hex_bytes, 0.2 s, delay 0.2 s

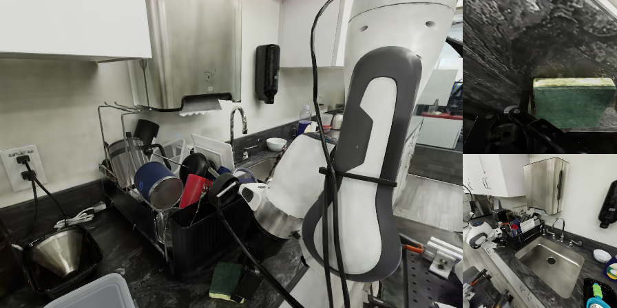R 12 412 354, -38 92 6, -18 -1 -98, 88. Camera 428, 0 34 94, 100 1 0

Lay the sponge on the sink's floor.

7FE7FE7FD800800800003
